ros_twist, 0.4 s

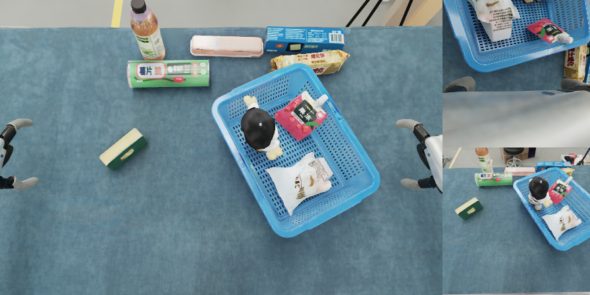R 338 -373 194, 31 41 -86, 89 18 41, 104, tips -16 70 139, -26 164 139, -30 80 95, -44 83 74, -59 83 63. L 339 357 184, 39 -45 -80, 90 1 43, 101, tips 0 70 139, 9 163 144, 25 82 91, 38 85 75, 54 87 61. Camera 167 -4 841, 27 -2 -96, 0 -100 2

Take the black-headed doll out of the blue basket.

right_twist: {linear: {x: 0.007, y: 0.086, z: -0.049}, angular: {x: -0.14, y: 0.23, z: 0.22}}
right_gripper: {position: 0.101}
right_thumb: {thumb_x: 0.000, thumb_y: 0.000, thumb_z: 0.000}
right_index: {index_x: 0.000, index_y: 0.000, index_z: 0.000}
right_middle: {middle_x: 0.000, middle_y: 0.000, middle_z: 0.000}
right_ring: {ring_x: 0.000, ring_y: 0.000, ring_z: 0.000}
right_little: {little_x: 0.000, little_y: 0.000, little_z: 0.000}
left_twist: {linear: {x: 0.011, y: -0.120, z: 0.009}, angular: {x: 0.18, y: 0.06, z: -0.23}}
left_gripper: {position: 0.101}
left_thumb: {thumb_x: 0.000, thumb_y: 0.000, thumb_z: 0.000}
left_index: {index_x: 0.000, index_y: 0.000, index_z: 0.000}
left_middle: {middle_x: 0.000, middle_y: 0.000, middle_z: 0.000}
left_ring: {ring_x: 0.000, ring_y: 0.000, ring_z: 0.000}
left_little: {little_x: 0.000, little_y: 0.000, little_z: 0.000}
